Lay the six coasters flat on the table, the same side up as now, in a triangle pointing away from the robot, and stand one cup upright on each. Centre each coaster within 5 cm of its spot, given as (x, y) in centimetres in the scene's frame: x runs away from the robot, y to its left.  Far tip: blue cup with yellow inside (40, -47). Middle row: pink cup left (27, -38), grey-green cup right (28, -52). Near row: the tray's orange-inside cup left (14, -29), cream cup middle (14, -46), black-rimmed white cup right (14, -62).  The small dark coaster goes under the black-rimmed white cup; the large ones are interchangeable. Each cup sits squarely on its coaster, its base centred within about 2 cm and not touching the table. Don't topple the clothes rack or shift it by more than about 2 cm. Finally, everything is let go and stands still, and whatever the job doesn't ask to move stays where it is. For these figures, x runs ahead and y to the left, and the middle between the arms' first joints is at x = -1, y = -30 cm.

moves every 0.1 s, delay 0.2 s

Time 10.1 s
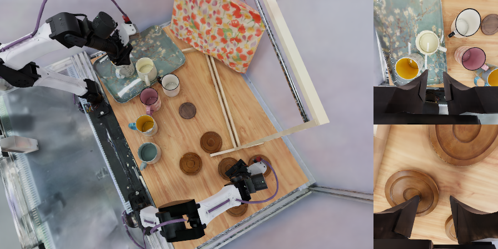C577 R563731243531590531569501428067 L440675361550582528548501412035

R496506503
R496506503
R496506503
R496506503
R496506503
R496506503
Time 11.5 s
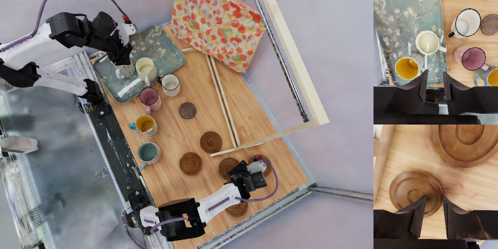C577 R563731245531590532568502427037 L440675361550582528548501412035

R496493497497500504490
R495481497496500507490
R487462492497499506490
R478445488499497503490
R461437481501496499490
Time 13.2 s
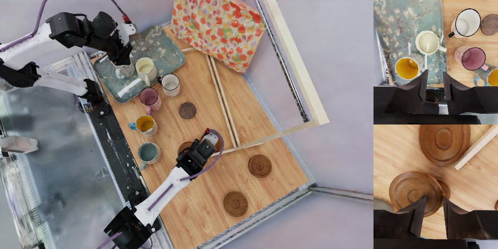C577 R512716267522592532585499447037 L440675361550582528548501412035

R477522542506503500490
R489520525505504499490
R497516516505504499490
R502509509505503499490
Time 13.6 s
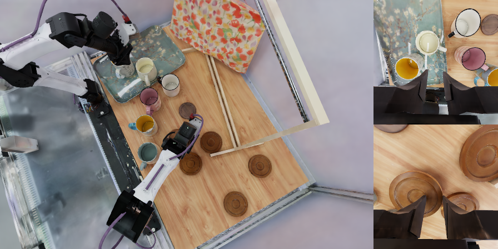C577 R499724282520592534586500450037 L440675361550582528548501412035

R504504506504503499490
R504499505504502498490
R503496504504502498490
R503495503503501499517
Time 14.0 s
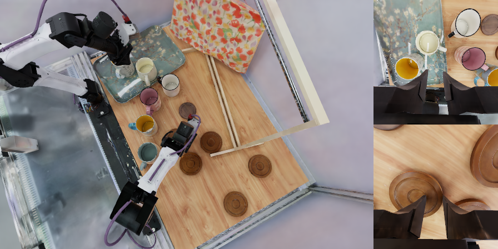C577 R498730283520592534586501448037 L440675361550582528548501412035

R502494502502501499517
R502493502502501499516
R502493502
R502493502
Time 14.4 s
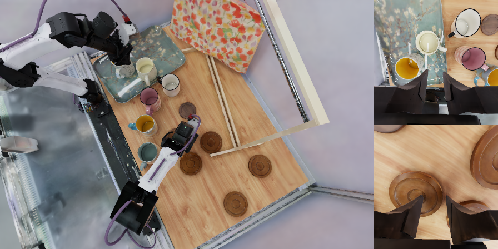C577 R498731283520592535585501448050 L440675361550582528548501412035

R502493502
R502493502
R502493502
R502494502
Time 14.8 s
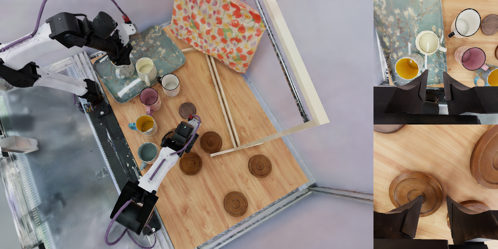C577 R498731283520592534585501448052 L440675361550582528548501412035

R502494502
R502494502
R502495502
R501497501
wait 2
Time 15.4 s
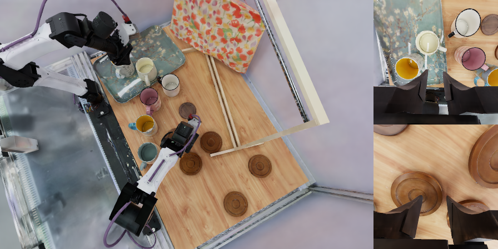C577 R499730284521591536585501447052 L440675361550582528548501412035

hold
R499487497498500501500
R497474493497500501500
R500462513500500499512
R504456534504501496512
R505465564508501494529
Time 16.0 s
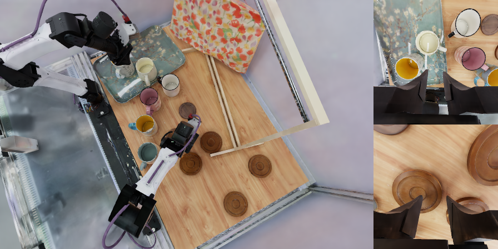C577 R498728283521591535585501447052 L440675361550582528548501412035

R502480583510500494521
R499511581508500496520
R499531573507500496507
R500542548505501497505
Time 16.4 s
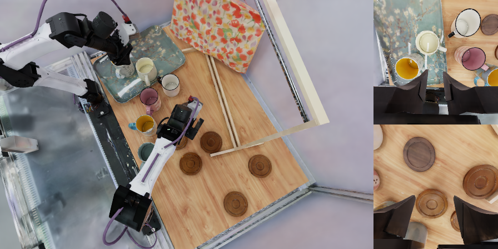C577 R501711304528584547585501448084 L440675361550582528548501412035

R501542531504501498500
R501535517503501499500
R500532508
R497532500498500501500
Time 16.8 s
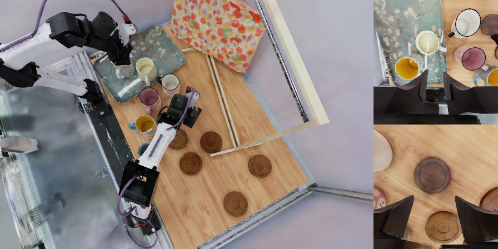C577 R500721316529582549585501448089 L440675361550582528548501412035

R496531497496500501500
R496526498496499501500
R496522498497499501500
R496520498497499501500
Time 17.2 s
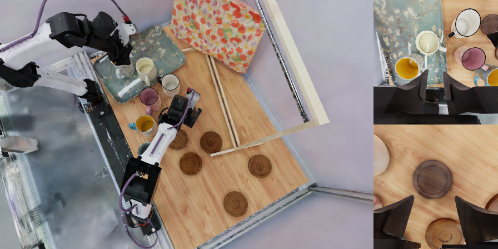C577 R501725318530581551585502447089 L440675361550582528548501412035

R496519498497499501500
R496519498497499501500
R496519497496499501500
R496517497496499501500
